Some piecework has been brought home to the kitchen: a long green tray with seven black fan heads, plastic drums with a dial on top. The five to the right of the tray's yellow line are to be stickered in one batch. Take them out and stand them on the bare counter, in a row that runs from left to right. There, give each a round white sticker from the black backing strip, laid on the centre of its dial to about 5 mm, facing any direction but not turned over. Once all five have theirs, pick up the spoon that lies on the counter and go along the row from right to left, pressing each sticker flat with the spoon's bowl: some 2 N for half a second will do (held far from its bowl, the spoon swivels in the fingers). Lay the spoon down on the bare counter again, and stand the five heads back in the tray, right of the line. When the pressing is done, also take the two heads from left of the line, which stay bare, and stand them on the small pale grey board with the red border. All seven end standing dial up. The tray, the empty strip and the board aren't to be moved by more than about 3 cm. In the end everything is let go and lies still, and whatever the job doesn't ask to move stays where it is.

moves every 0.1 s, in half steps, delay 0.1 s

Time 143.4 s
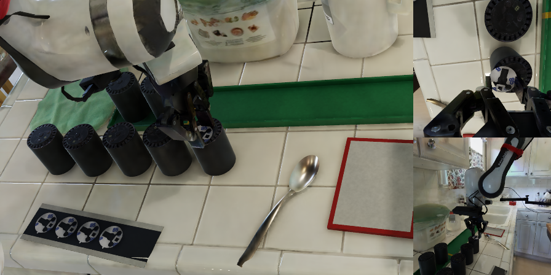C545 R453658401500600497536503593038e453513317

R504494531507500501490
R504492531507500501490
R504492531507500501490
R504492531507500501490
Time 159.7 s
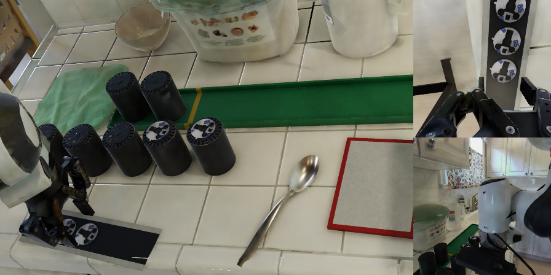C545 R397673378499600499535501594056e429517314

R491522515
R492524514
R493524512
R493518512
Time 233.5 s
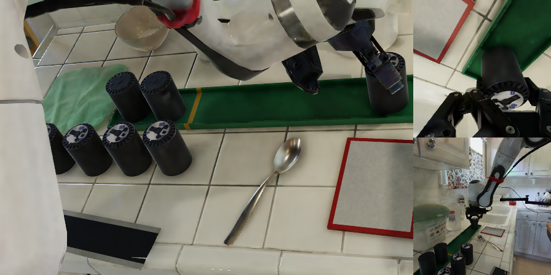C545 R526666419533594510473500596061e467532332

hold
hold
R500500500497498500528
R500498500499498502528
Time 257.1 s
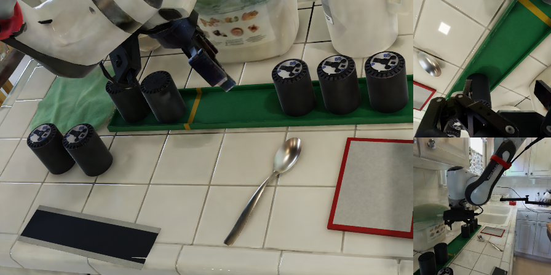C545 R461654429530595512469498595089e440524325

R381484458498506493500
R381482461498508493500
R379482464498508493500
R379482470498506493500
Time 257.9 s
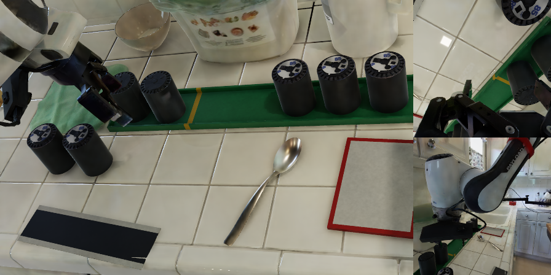C545 R418653421528595510469499595089e425524319

R380508488500508490500
R381520491500508490500
R423518498502508491500
R462514503502508491500
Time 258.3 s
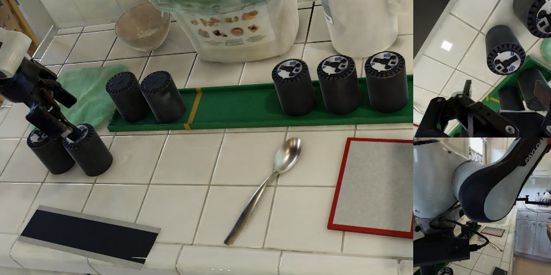C545 R398653418529595510469500595089e419528318

R497506508502508491500
R511500506501508493500
R515494504501508493500
R513494503501508493500
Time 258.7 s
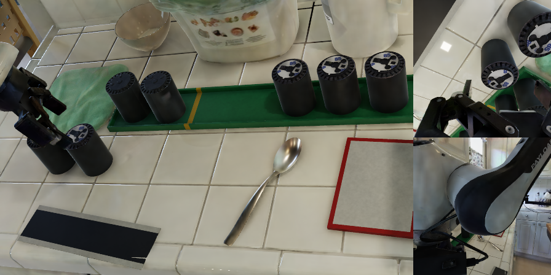C545 R394655418530595510469500595089e417531319

R510494503501506493500
R506498502
hold
hold
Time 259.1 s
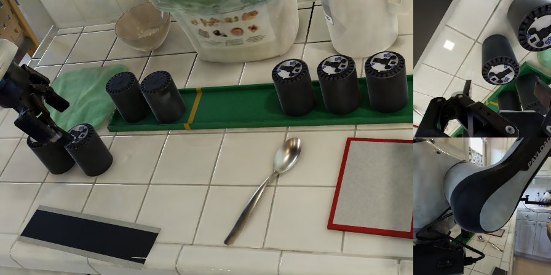C545 R395655419532594509472500596089e416531319

hold
hold
R503496500
R503496500
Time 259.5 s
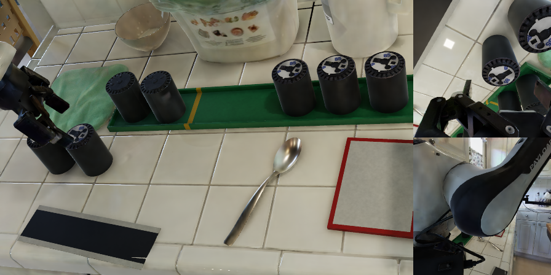C545 R395655419533594509472500596089e415532319

R503498500
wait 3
R501528498
R501558498
R500586500
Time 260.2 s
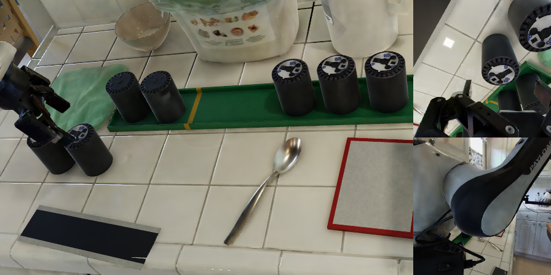C545 R395656419534594509472501596089e415533319

R498580503
R491562508
R489536511504498505500
R487516513504498505500
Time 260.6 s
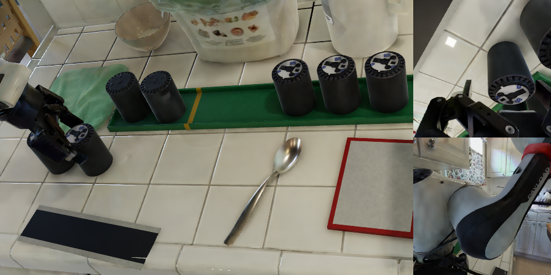C545 R397666417535593508472502596089e414537321

R489506511502500507500
R490504510502500507500
R491506508502500507460
R492506507501500506460
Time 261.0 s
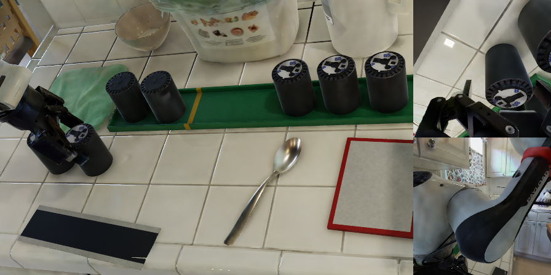C545 R396666418535593509472501596086e413538321

R494506505501500506460
R495504504499500504460
R494504501499500504460
R496502499499500502460
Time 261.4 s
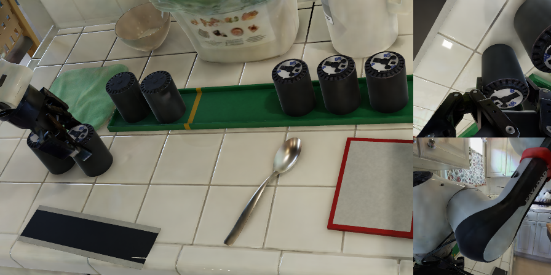C545 R396666419534594510472500596061e414538321

R497462498499500502460
R495424496499500502460
R522410494
R554406486
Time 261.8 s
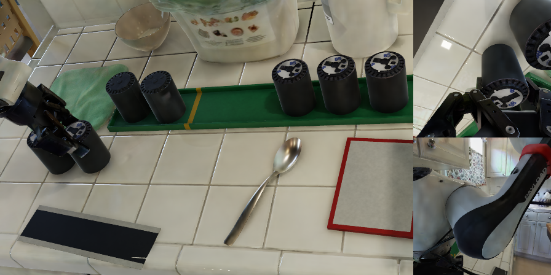C545 R395663420533594511472499596061e414537321

R578418477
R600444472494498498490
R609464468494496498490
R606478468496496499490
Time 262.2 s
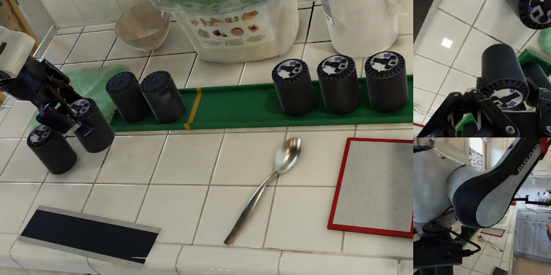C545 R404654422532594510474498597061e419530320

R604484474497494498490
R602484476498494499490
R597482479498494499490
R598480485497494500490
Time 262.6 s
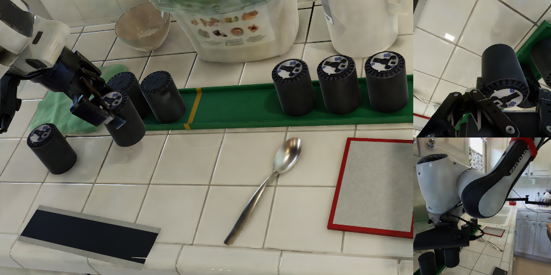C545 R421654421533594510474499597061e425526320

R598478488497494500490
R596478491497494500490
R596480494498494499490
R595482498498494499490
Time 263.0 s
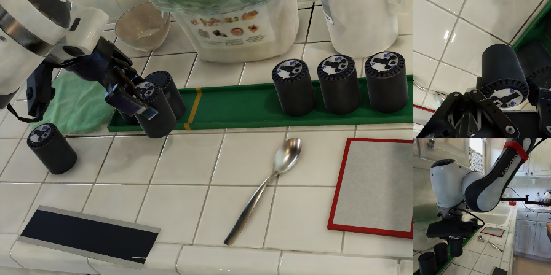C545 R433654422533594509475500597061e429524321

R591482500498494499490
R592482503500494500490
R592482508500494500490
R589484509497494500490
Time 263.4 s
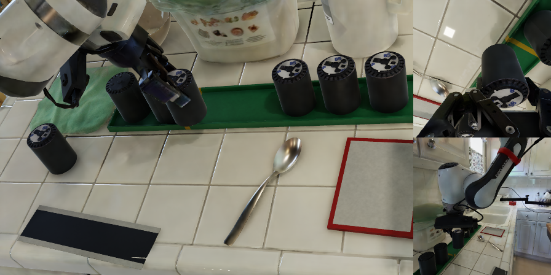C545 R447654425533594509475499597061e434523322

R589488513497494500490
R588492520497494500490
R582496525500494500490
R574502532
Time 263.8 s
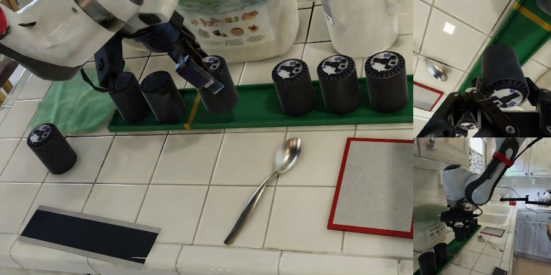C545 R461653427533594509474500597061e439524324

R569508535
R544510529
R522526520
R503540512
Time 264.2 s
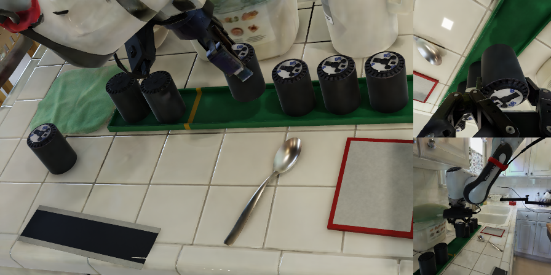C545 R472653431534594510474499597061e443526327

R492540507
R492540507
R495532506
R497526508
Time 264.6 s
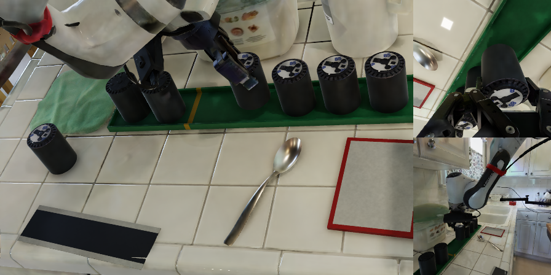C545 R472660432534594510473500596061e443530330

R497520508
R497518508
R498516506
R498518506
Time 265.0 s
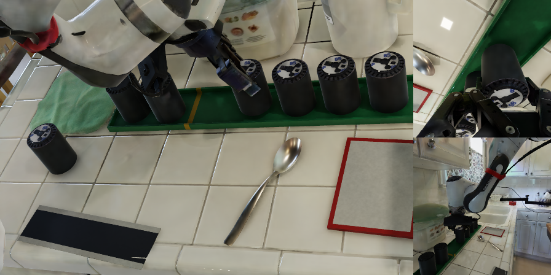C545 R472663432534594510472500596061e442532331

R496514505
R496512505
R496506505
R496502505
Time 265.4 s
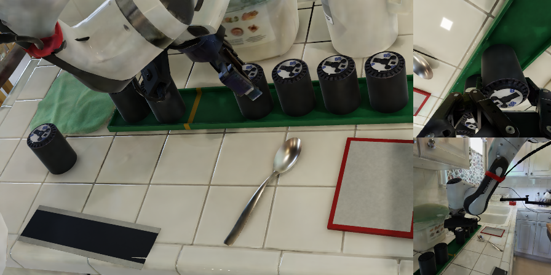C545 R472665432534594510472500596061e442533332

R496502505
R498502503
R498502503
R498502503
hold
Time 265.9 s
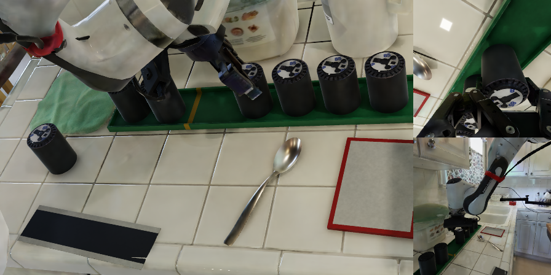C545 R472665432533594510473499596061e442534332

hold
hold
hold
hold
